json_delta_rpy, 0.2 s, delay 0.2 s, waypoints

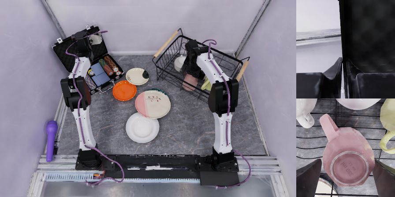R 470 -212 112, 31 -19 -93, -50 -87 1, 84. L 671 473 243, 89 41 -18, -15 -10 -98, 4. Camera -154 7 969, 49 3 -87, 2 -100 -3

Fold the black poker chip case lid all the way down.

{"right": {"position": {"x": -10.0, "y": -0.2, "z": 20.0}, "rotation": {"roll": -0.2, "pitch": 0.9, "yaw": -0.2}}, "left": {"position": {"x": -4.0, "y": -2.1, "z": 6.0}, "rotation": {"roll": 0.7, "pitch": -0.8, "yaw": -0.5}, "grip": 0.00}}
